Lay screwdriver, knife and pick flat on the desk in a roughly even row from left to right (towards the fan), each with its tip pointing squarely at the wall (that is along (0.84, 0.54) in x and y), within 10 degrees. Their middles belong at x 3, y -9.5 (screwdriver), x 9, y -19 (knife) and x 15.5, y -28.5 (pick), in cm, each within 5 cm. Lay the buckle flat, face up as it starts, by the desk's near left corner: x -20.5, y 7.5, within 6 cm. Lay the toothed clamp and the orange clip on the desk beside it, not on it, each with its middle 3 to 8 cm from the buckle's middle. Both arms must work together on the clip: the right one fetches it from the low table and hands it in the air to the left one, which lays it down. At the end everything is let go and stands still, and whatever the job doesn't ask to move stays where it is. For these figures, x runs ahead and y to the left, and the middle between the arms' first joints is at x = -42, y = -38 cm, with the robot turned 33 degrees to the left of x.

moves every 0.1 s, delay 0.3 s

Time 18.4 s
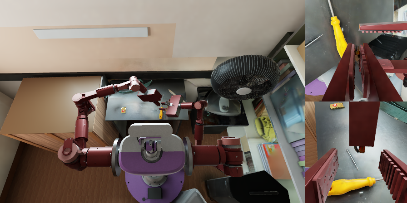C562 R507786391423558527533500594042e576799301 L503782394555582483578443475005e376728371

L406530524500472505496e431510456
L407526516500473504496e435506451
L418521507500477504496e446503453
L435515502500482504496e461500461
L460508500501489502496e476498475
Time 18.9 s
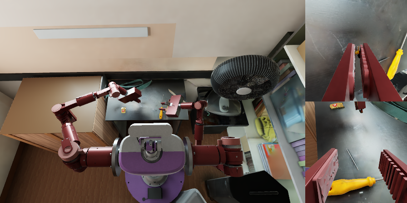C562 R507786391423558527533500594042e576799301 L461796408550586508585449514005e347733356

L486503500501496500496e491499490
L497501500
hold
hold
hold
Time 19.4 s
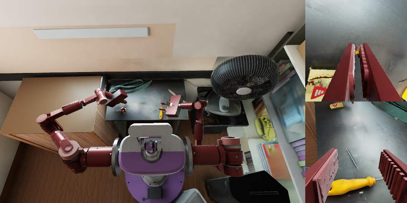C562 R507786391423558527533500594042e576799301 L436802409544588519581452533005e330733340

hold
L500504500
L500508500
L500507500
L500505500
L500504500
L500504499500500500514
L500503500500500500514
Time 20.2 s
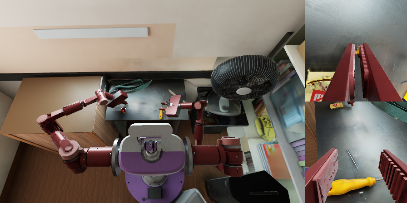C562 R507786391423558527533500594042e576799301 L437804408544588519581452533005e330734340

L498496499500500500505
L495490498e497502496
L495487499e498502497
L498487499
L499490500
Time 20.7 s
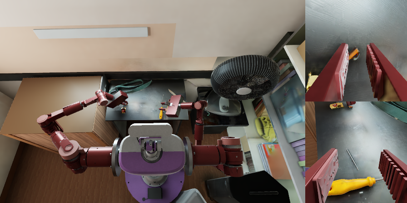C562 R507786391423558527533500594042e576799301 L436804409544588520581452533018e330735340

L499496499
hold
hold
hold
L498498500499501502500e502497503
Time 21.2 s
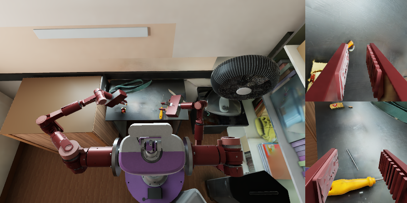C562 R507786391423558527533500594042e576799301 L436800408544588519581452533018e330735339

L492490498498502506500e503491508
L484480496497503510500e504484513
L478470494495504513500e506477516
L474462493495505515500e507473518
L471459491495506516500e507471517
L472460489496505515500e506472514
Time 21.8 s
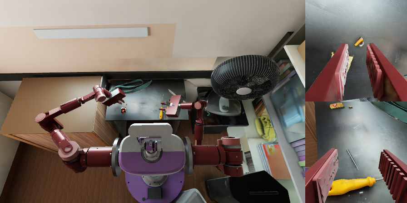C562 R507786391423558527533500594042e576799301 L430794405534593513587464532018e331729342

L477465491497504512500e505476510
L486478494498502507500e503485506
L496491498e501494502
hold
hold
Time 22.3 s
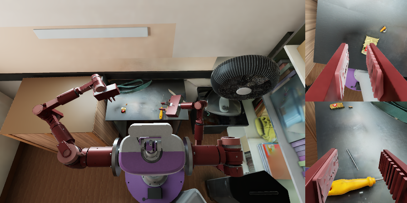C562 R507786391423558527533500594042e576799301 L416775400510599504596489526018e334717350

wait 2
R500505503498500498500e500499506
R503518512493500492500e503496524
R511532524487501483500e505490547
R523536534484504475500e507482564
R538532541482508470500e509473574
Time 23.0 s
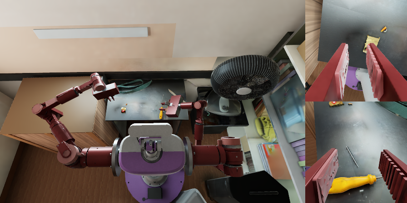C562 R508789392425561525534502594042e576798304 L416773400509600504596490526018e334715350

R553520545482512467500e510464577
R564503544485516466500e509458572
R564488538489518469500e508458560
R554481529492517476500e507463545
R534484516496511486500e504476526
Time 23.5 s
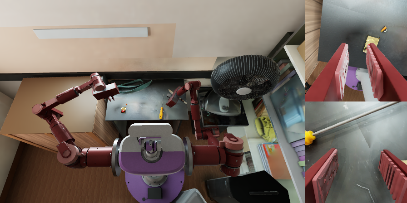C562 R524804409464593509549511587042e579788335 L416773400509600503596490526018e334715350

R512493506499504495500e502491510
R502499501
hold
hold
hold
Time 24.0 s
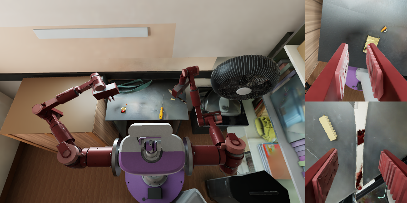C562 R547798422501600501570499571042e582772355 L416773400509600503596490526018e334715350

R500506500500500500486
R501512499500499499486
R501508499500499499495
R502508499
R502512499
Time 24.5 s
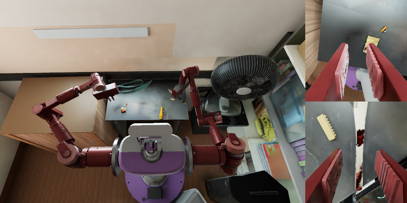C562 R547799422501600501570499571033e582773355 L416773400509600503596490526018e334715350

R501509499
R501508499
R502511499
R502509499
R501507499
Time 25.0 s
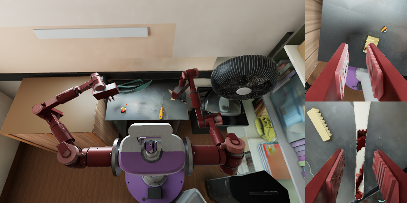C562 R548804421502600501570498572029e583775352 L416773400509600503596490526018e334715350

R500507500
R500506500
R500505500
R500503500
R500503500
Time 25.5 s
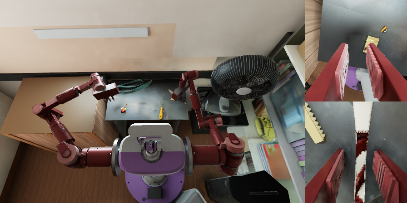C562 R548808421502600501570498572029e584777350 L416773400509600503596490526018e334715350

R500502500500500500471
R500502500500500500471
R502505498499501500490
R502503497499501500490
R500501499500500500490
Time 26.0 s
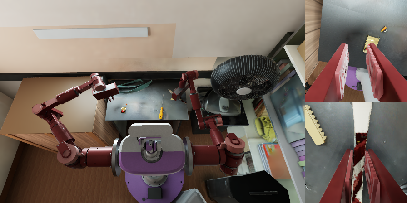C562 R548808421501600501569498572011e584777350 L416773400509600503596490526018e334715350

R501495499
R501489499
R500487500
R500486501
R500485501
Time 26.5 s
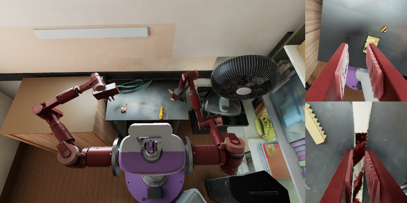C562 R548808421501600501569499572011e584777350 L416773400509600503596490526018e334715350

R500490500
R500496500500524500490
R500499500500548500490
R499500500500528500490
R498501499500504500490
